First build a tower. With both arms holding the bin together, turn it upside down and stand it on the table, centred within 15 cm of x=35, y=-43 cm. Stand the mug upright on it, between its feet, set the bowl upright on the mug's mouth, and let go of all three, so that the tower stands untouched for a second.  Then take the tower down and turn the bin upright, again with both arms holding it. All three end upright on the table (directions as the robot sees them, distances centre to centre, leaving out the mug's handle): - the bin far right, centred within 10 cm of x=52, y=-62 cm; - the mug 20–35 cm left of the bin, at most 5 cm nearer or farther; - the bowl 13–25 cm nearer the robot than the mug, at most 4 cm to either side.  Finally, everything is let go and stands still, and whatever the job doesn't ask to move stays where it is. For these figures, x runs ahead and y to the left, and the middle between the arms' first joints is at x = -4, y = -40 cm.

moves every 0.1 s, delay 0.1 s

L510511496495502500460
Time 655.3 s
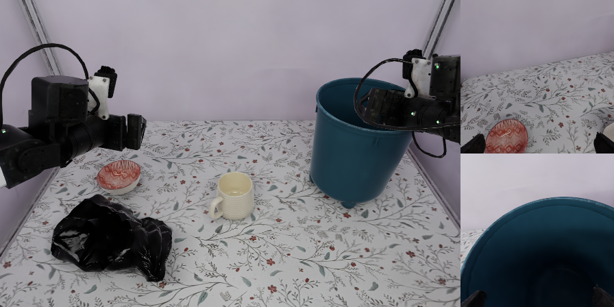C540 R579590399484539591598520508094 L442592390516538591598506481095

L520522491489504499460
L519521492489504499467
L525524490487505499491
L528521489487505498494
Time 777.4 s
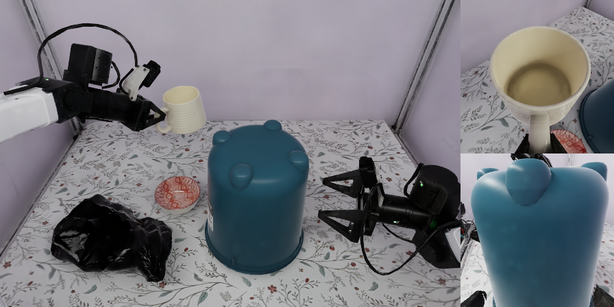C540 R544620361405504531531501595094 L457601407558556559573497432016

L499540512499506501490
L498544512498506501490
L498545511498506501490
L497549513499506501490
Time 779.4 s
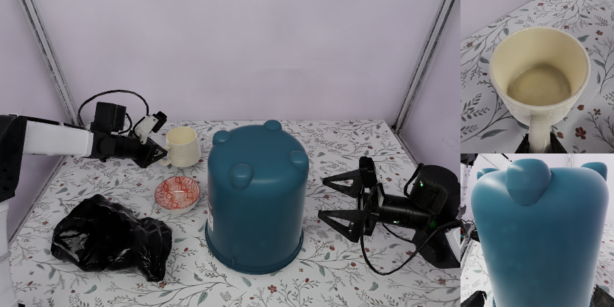C540 R544620361405504531531501595094 L450643423555560558571503430016

L503528489495505499490
L503524489495505499490
L503521489496505498490
L503519489496505498490
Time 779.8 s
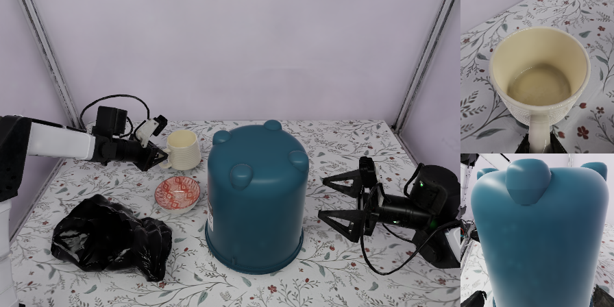C540 R544620361405504531531501595094 L450645423555560558571503430016

L503518489496505498490
L503518489495505499490
L503518489495505499490
L503518489495505499490
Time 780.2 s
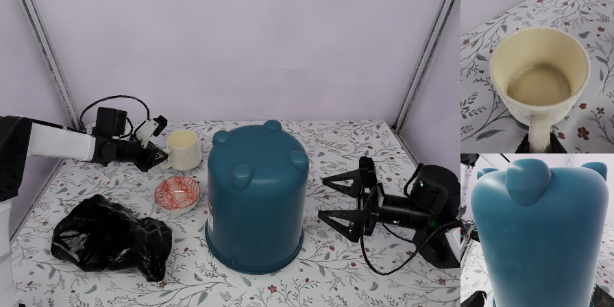C540 R544620361405504531531501595094 L450646423556560558570502429016

L502514491496504499490
L501506494498502499490
L501505495
L501505496
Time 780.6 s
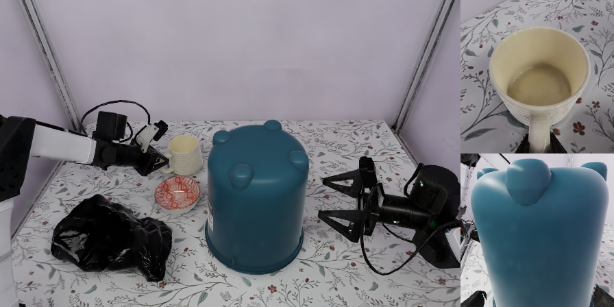C540 R544620361405504531531501595094 L450649421559560555568500427016

L500505497497500501490
L500505497497500501490
L500505497497500501490
L500505497497500501490
L499504497497500501490
L499504497
L499504497497500501490
L499504497497500501490
L499504498
L499504498
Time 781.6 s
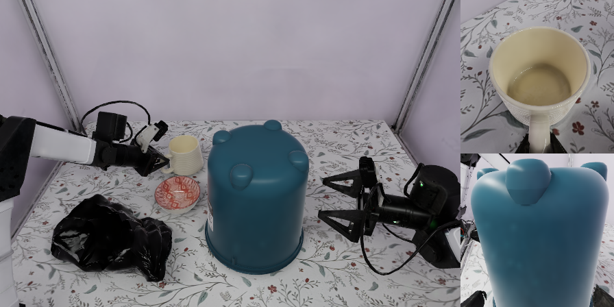C540 R544620361405504531531501595094 L451649421559560554567500426016

L499504498
L499504498
L499504498
L499504498
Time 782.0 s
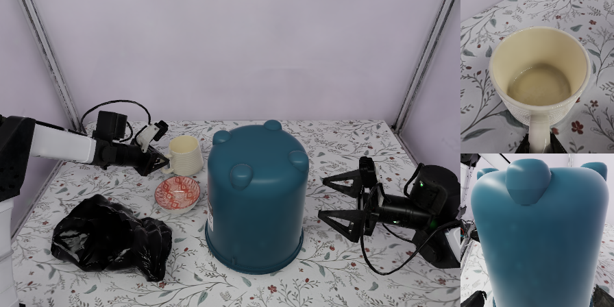C540 R544620361405504531531501595094 L451648421559560554567500426016

L499504498498499500537
L499504498498499500537
L499504499499499500532
L499500502
L499499504
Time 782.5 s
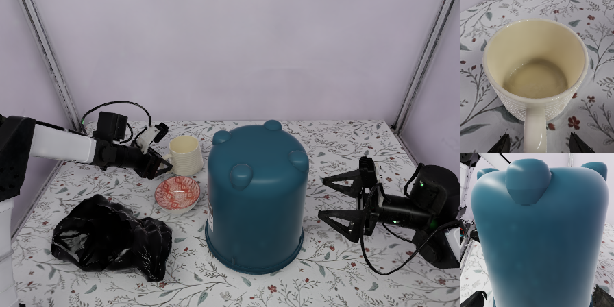C540 R544620361405504531531501595094 L451650420559562551567498426052

L499499504
L499499504
R501502500 L493489497
R501503501 L486480491
R501504501 L484468487505503501500
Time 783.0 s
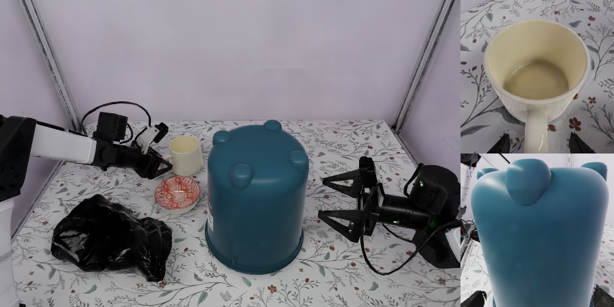C540 R544620361405504531531501595094 L450651420559562552567498426052

R501506502500499500500 L483451489511508500500
R501506502 L491441491518514501500
R501506502 L498445489521519501500
R500504502 L505459483520522503500
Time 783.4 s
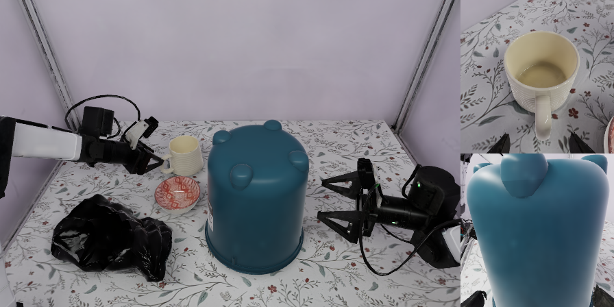C540 R544622362405505531531502595094 L446641418561558554564503423052

R500504502 L509470479519524504500
R499505501 L512476476519525505500
R499505501 L515478475520525504500
R499504501 L517478474521525504500
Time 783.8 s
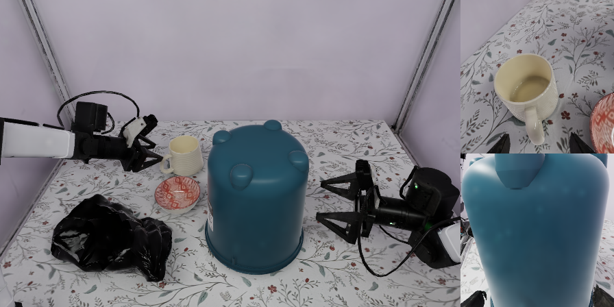C540 R544624363405505531531502595094 L448636414570551549548517414052

R499505501501499500500 L520479473521525503500
R499505501 L522477474523525502500
R499505500 L525477473524526501500
R498504500 L528477472525526500500
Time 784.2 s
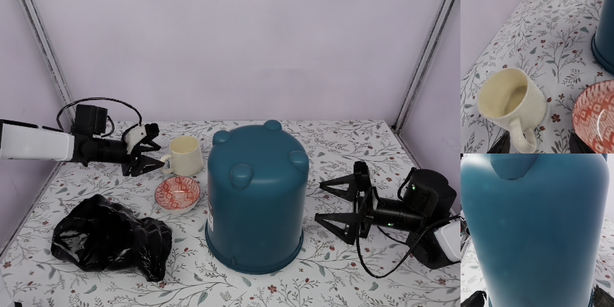C540 R544626364405505531531503595094 L451635409578547541529531409052

R498504500502498500500 L529476472525526500500
R498504501 L528477471525525499500
R499504501 L527478471525525498500
R498503501502498501500 L526480470525525497500
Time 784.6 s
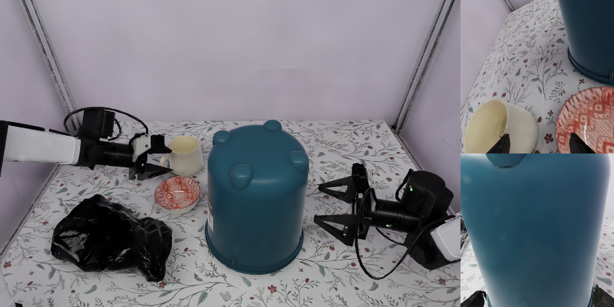C540 R543628364405506531531503595094 L459634402586542531509546412052

R498502501503498501500 L526481470525525496500
R498502501503498501500 L526482470525525495500
R498500501503498500500 L526486470525524494500
R498499501503498500500 L525489471524524494500
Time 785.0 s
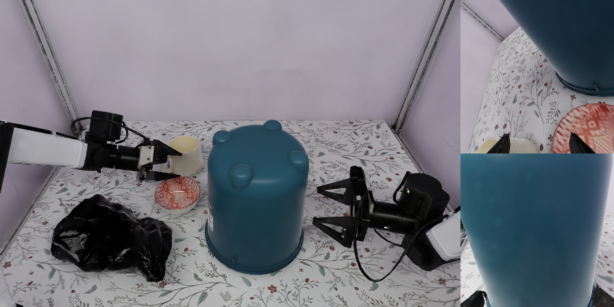C540 R543630364405506530530503595094 L466632396592534520493563422052

R498500501502498500500 L524493472523523493500
R498500501 L518495478517517495500
R498500502503498500500 L515499480515516494500
R498499502503498501500 L513500482513514495500
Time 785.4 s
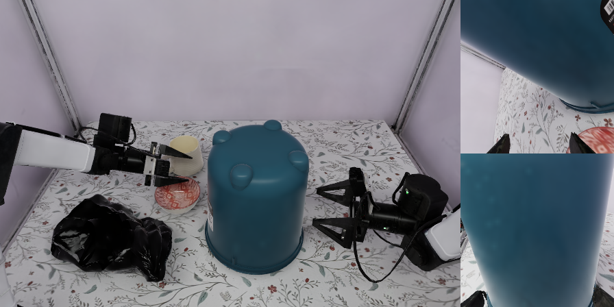C540 R543631364405506530530504595094 L472630391596527509484577438052

R498498503504498501500 L513501482513514494500
R498497503504499501500 L511502484510512496500
R498495502504499501500 L509501485509511496500
R498495502504499501500 L508501486508510496500
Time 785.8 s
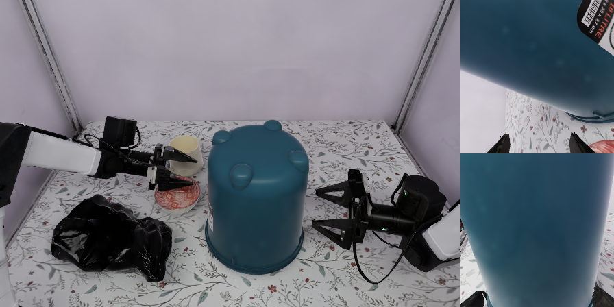C540 R543632364404506529529504596094 L475631388597523502481583448052

R499497503 L508500486508510495500
R499498503 L509501486508510495500
R499499502 L509501485508510495500
R498498501 L507501487506508496500
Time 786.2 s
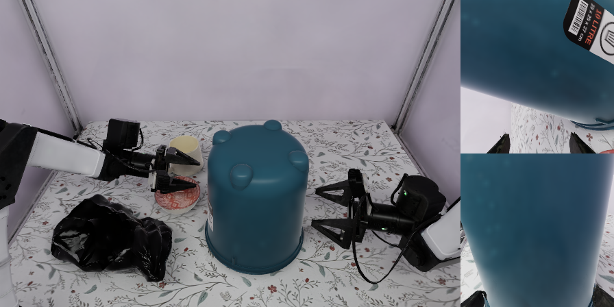C540 R543632365404505529529503596094 L477631386598519497481588456052

R498497501 L504501489504506498500
R499497501 L502501491502505499500
R499498501 L502502492501504499500
R499498501 L502502493500503500500
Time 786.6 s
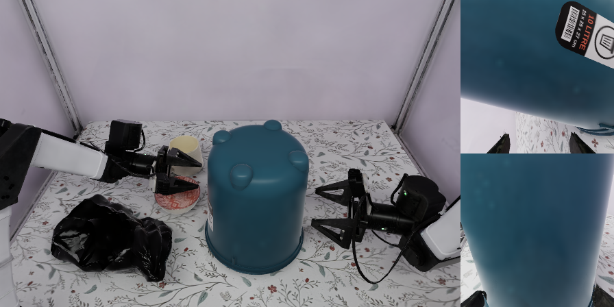C540 R543631365404505529529502596094 L478631385598517494482590461052

L502502493499503500500
L501502494
L501502495
L500502497
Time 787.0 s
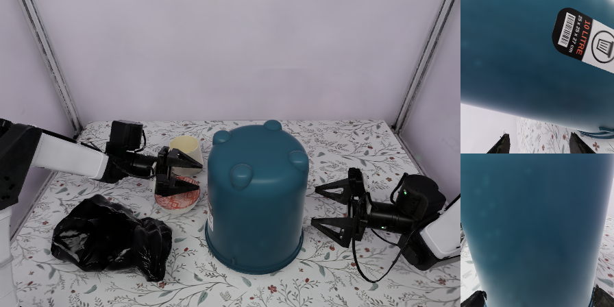C540 R542631365404504529529501596094 L478631384598517492482591462052

L500502498
hold
hold
hold
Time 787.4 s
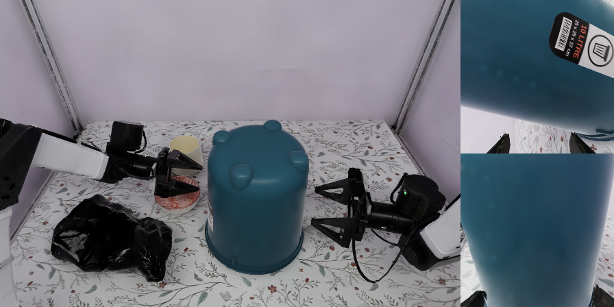C540 R542631365404504529529501596094 L478631383598517491481590461052

R495500501 L505500499
R491500502 L510500497
R486500503 L514500495
R485500505 L516499496
R486500507 L516499499
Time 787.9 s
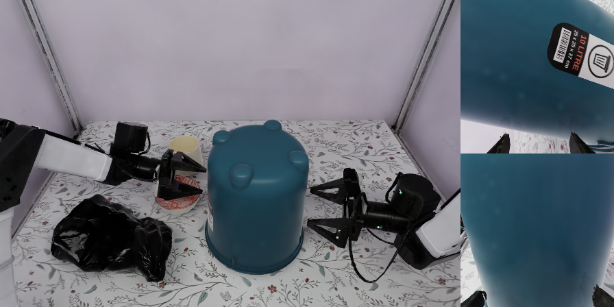C540 R539631365403504525526500597094 L481631381598516488480590461052

R488500508499504499500 L515499502500497500500
R492500507498504499500 L513498501501498500500
R495501506498503499500 L511499499500499500500
R494500503 L513498494501501500500
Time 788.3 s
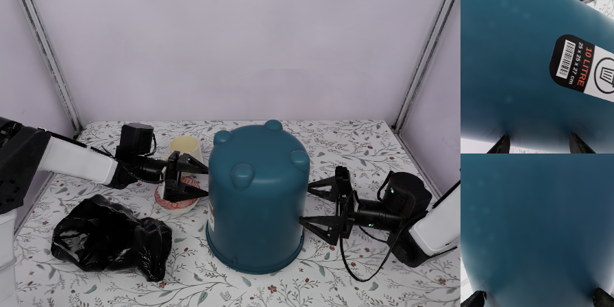C540 R536630366404504527527499596094 L484631379598516487480590461052

R493499501499500500500 L515497491501502500500
R492498499 L517496487501504499500
R490497498500498500500 L520495482501506499500
R490497498 L520495481501506499500
R489496498 L521495480501507498500
R490496498 L521494480501507498500
R490496498 L521494480501507498500
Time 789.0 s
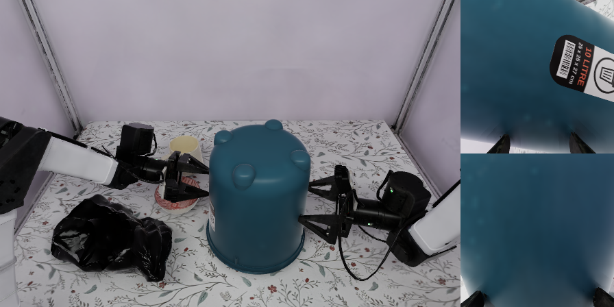C540 R536630367404504528528499596094 L485631379598516487480590461052

R489477499502498501500 L521475480503508497500
R489458500504498502500 L522455480506509495500
R491442500503497501500 L523441479506508495500
R493429499504497502500 L524427479506508495500
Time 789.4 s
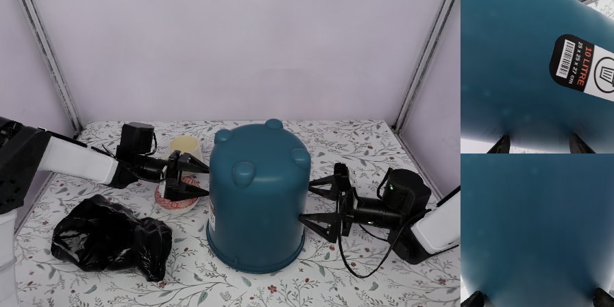C540 R536628367404506529529502596094 L485629379598516487480590461052

R493439500506497502500 L523436477506508495500
R492458499506497502500 L522455476504509496500
R492478498504496501500 L521477474501509498500
R492486497503497501500 L522487474500509499500
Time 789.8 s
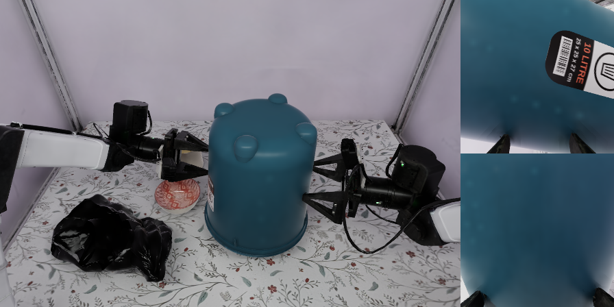C540 R536615368404505529529501596094 L485616381598513488483592466052

R492484498505497502500 L522485475501509498500
R492483498506497502500 L522484475502509498500
R492482498506497502500 L522484475503509498500
R492482498506497502500 L522484476503509498500
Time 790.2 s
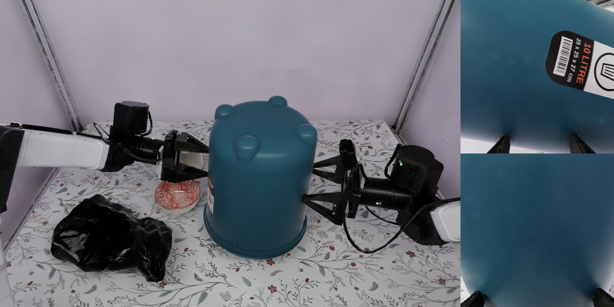C540 R536616367404506528528503596094 L485616380598514488483592464052

R492481498507497502500 L522483476503509497500
R492480499507497503500 L522482476504509497500
R492480499508497503500 L522482477504509497500
R492479499508497503500 L522482477504509497500
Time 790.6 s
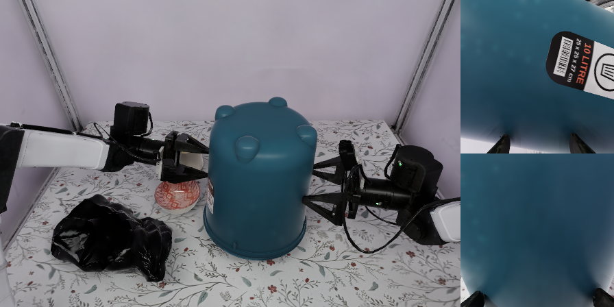C540 R536617367404507528528504596094 L485617380598514487482591463052

R495472500500497506500 L524473477497509499500
R497465501493497508500 L526464477490508502500
R500459503487496511500 L530460478483509504500
R501456503483496512500 L532460478479509506500
R502460503481496513500 L534468478477509507500
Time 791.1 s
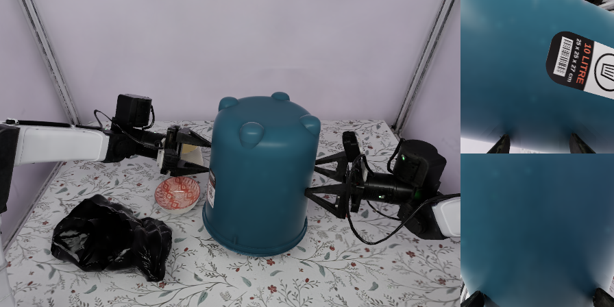C540 R537613369404504527527515595094 L486612381598516486479586453052

R502466503480496513500 L536479478474509508500
R502475504478495512500 L537486478473510507500
R503479506479495512500 L537487477473510506500
R504480509479495513500 L538488477473510505500
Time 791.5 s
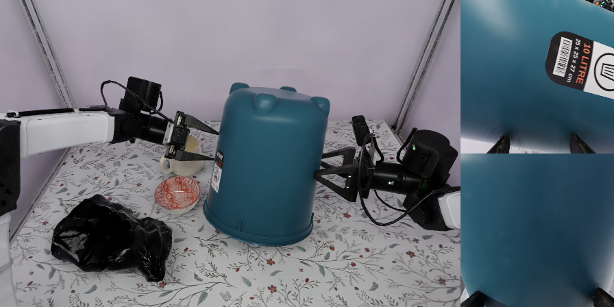C540 R541608371404501526525540588094 L490607384597519483474571434052

R505480509480495513500 L539487477474510504500
R506479509480495514500 L541485478475510503500
R507478509481495514500 L542484479476510501500
R507478509481496513500 L544483480476510500500
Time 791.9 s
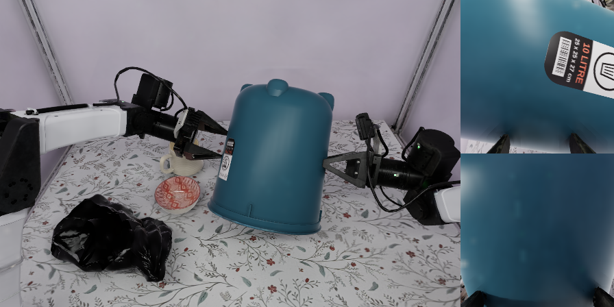C540 R545610375403498526519565574094 L494608387596521480472549417052

R507478509482496513500 L544483482476509499500
R507477509482496512500 L545483484476508498500
R507477510483496511500 L545483485476507497500
R506477510483497510500 L545483486476506497500
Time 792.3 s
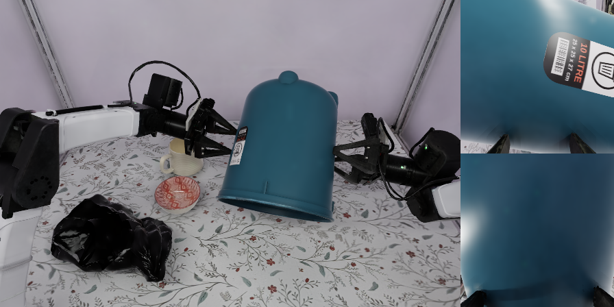C540 R551610380404495528511584554094 L499608390596517476473524407052

R505476509484497510500 L545484488476504497500
R503478510483497509500 L545483490476503496500
R502480510483497508500 L544483491476501496500
R500480510483497507500 L544484493476500495500
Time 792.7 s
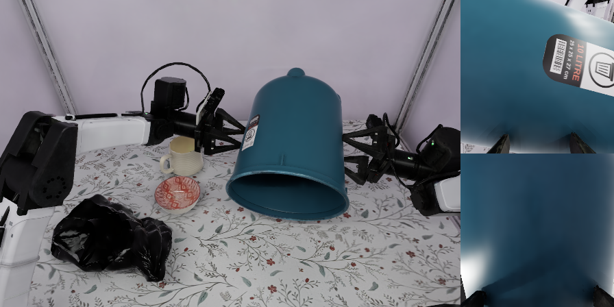C540 R556610385405494532504595530094 L504608394596508475475499403052

R499480509483497506500 L544484493475499495500
R497480510482498505500 L544484494474499495500
R496481511482498505500 L544483493473498495500
R495480511481498504500 L543482493473498495500
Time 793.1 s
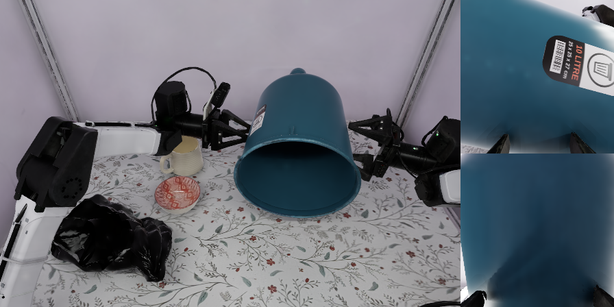C540 R560608390407496535499600509094 L508608399597500476477475406052

R494478511482498504500 L542481493473497494500
R493477512481499503500 L541480494473497494500
R493476512481500503500 L539481493472497493500
R492478513479501503500 L538482494472497494500
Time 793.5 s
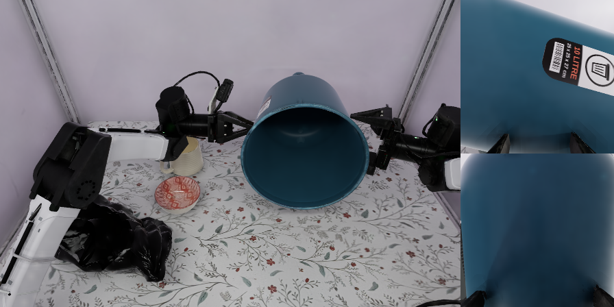C540 R563608397408501539495599487094 L511607404598493483482451415052

R491479513478501503500 L537482494472497494500
R490480513478500502500 L536481495472497494500
R488482512478499502500 L535481495473496495500
R486485510478498502500 L533483495473496496500
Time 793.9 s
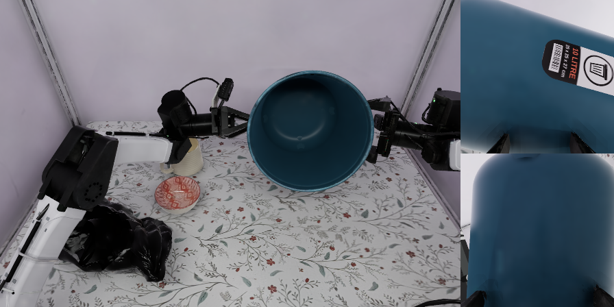C540 R566605404411508544492594466094 L512606410599487492486430430052

R484491509476497503500 L532485496473496497500
R482498508474496503500 L531483498472496497500
R481501508472496504500 L529480498473496497500
R479503506471495504500 L526473497475496497500
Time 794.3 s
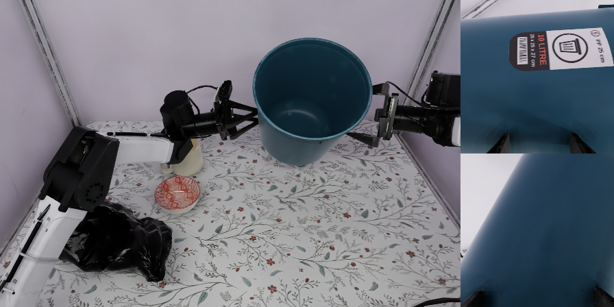C540 R567602411412516546489585448094 L513607416599487505491413452052

R477503504471494505500 L524466497477495496500
R475501502471493506500 L522460497477495496500
R473499499471492507500 L520453496478495496500
R471498497470490508500 L518448495479495496500
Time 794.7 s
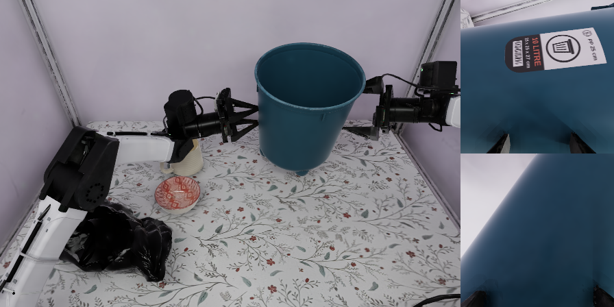C540 R568604418414526543485569429094 L514610422598492516496402478052

R469497495470490509500 L517444494480495496500
R468499493469489511500 L516444492481496497500
R467501489468488512500 L516444491482497497500
R466504487468488514500 L516450491482497497500
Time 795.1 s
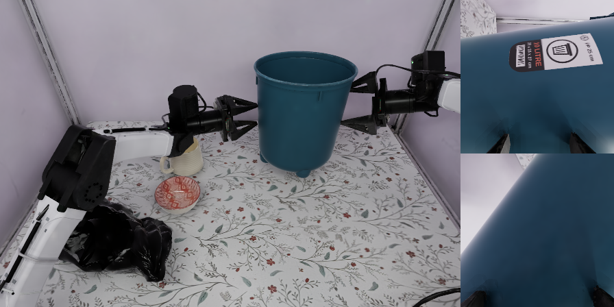C540 R568606425413533537482549415094 L514612428597502525500400507052

R465505484468487515500 L516456491483497497500
R465508481467488517500 L516466491483498498500
R465508480468488518500 L516474493483498499500
R465516479471488518500 L516483494487498498500
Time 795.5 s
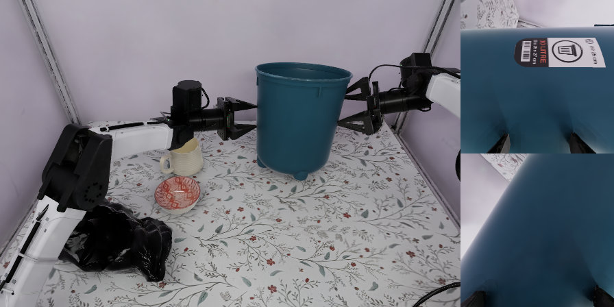C540 R568612429412537529479525405094 L513615430595514528504406533052

R465521478475488518500 L516496497490499497500
R466510477482489516500 L516499496495499497500
R468514476486490513500 L515511496497499497500
R469520477487491512500 L514523494
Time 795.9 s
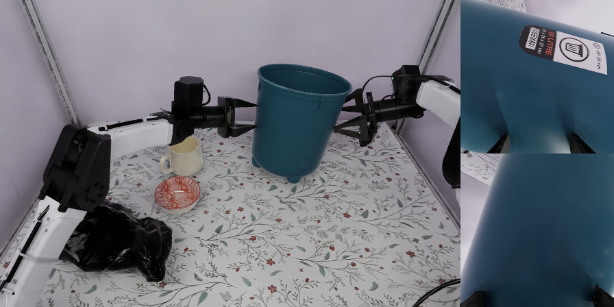C540 R567618430409534523479510403094 L514615431595517528503410544052

R469528476488491511500 L514531493
R470529477489491509500 L515537493
R472519480492492508500 L515531493
R474516482492492507500 L515527492499501500500
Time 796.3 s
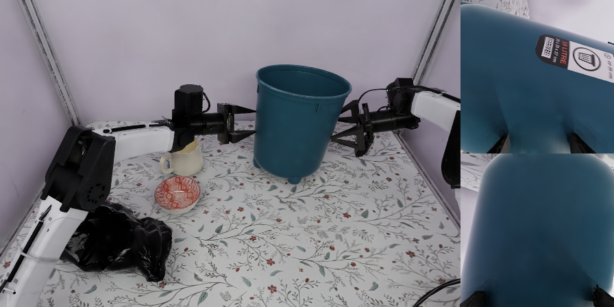C540 R566625428407531520480505402095 L513621431595516528501410544052

R474519482492493506500 L516523490
R475520482492493505500 L516522489499501500500
R475518483492493505500 L516519488
R476515484492494504500 L516518488
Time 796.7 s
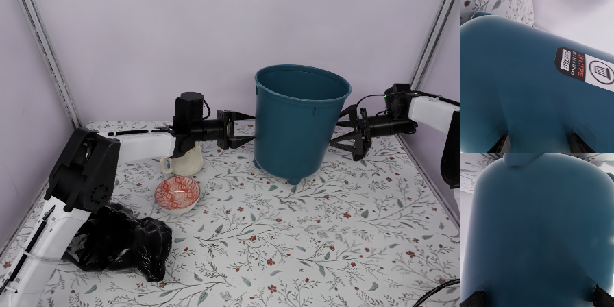C540 R565629428407530519481504402095 L513627432594516529501411546052

R477513484493494504500 L517514487499502500500
R478513484493494504500 L517512487
R478514485493494503500 L518512486500503500500
R479514485493495503500 L518512486
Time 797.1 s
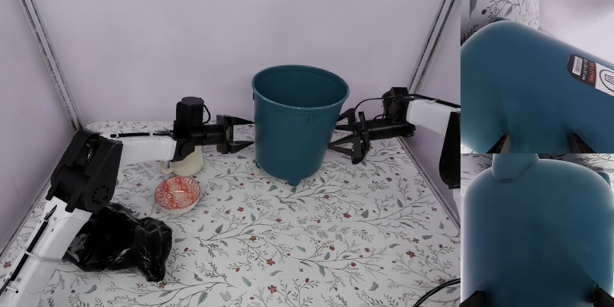C540 R565631428406530518481503402095 L512630432594518530502412548052

R479515485493495503500 L518512486500503500500
R479513485493495503500 L518509485500503500500
R479510485493495503500 L518505485501503500500
R479509485493495503500 L518503485501503499500
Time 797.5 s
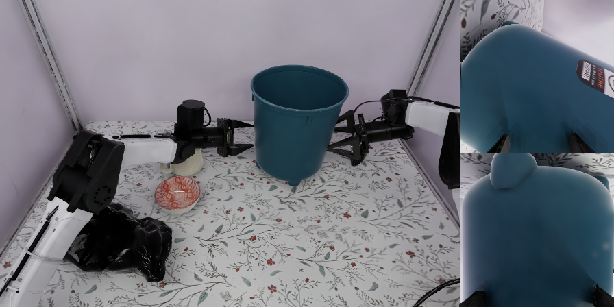C540 R565633428407530519482503402095 L512633432593519530502413549052

R479509485492495503500 L518502485501503499500
R479509485492495503500 L518502485501503499500
R480508485492495503500 L518501486502504499500
R480508485493495503500 L517500486502504499500
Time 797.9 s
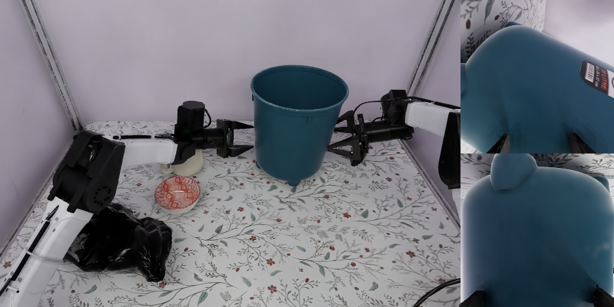C540 R565633428407530519482503402095 L512634432593520530503413549052

R480508485493495503500 L517499486502504499500
R486508487494496502500 L511493493504502499500
R491507489495498500500 L506486500506500498500
R500502488494498499500 L497484506506498498500
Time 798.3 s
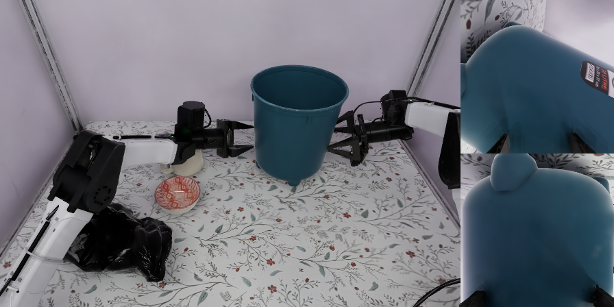C540 R565633428407530519482503402095 L512634432593520530503413549052

R509497488494499499500 L488482511506496499500
R518484486494499499500 L480475512506496499500
R527474486494499500500 L472469513506496498500
R526476488496500501500 L472465514507496498500
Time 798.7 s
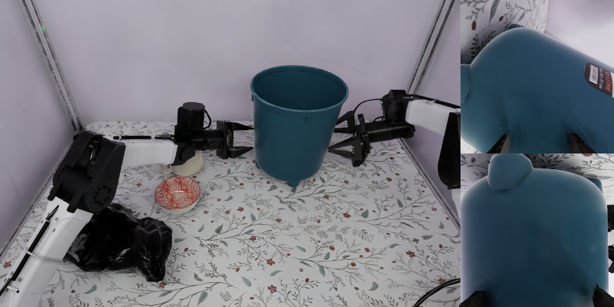C540 R565631426407532516484502401095 L512636432593521529504414550052

R527481488499501498500 L468450515510495498500
R527489486502501496500 L463435519513494497500
R520490488502500496500 L468433517514495497500
R520487491508500492500 L467429517518494499500
